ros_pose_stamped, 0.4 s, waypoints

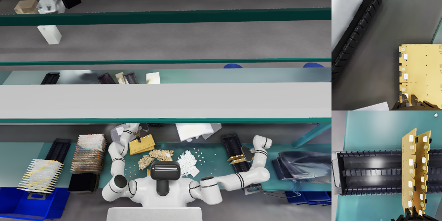R 264 -649 141, 5 -24 -97, 98 22 0, 6. L 441 233 38, 4 0 -100, -92 -39 -4, 13. Camera -126 -41 1346, 55 3 -83, 2 -100 -3
right_pose: {position: {x: 0.2643, y: -0.6491, z: 0.1410}, orientation: {x: 0.622, y: 0.774, z: -0.076, w: 0.095}}
right_gripper: {position: 0.0065}
left_pose: {position: {x: 0.4406, y: 0.2328, z: 0.0379}, orientation: {x: -0.833, y: 0.553, z: -0.018, w: 0.012}}
left_gripper: {position: 0.0131}

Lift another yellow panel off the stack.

right_pose: {position: {x: 0.2642, y: -0.6492, z: 0.1409}, orientation: {x: 0.622, y: 0.773, z: -0.076, w: 0.095}}
right_gripper: {position: 0.0000}
left_pose: {position: {x: 0.4466, y: 0.2317, z: 0.0332}, orientation: {x: -0.835, y: 0.549, z: -0.023, w: 0.011}}
left_gripper: {position: 0.0124}
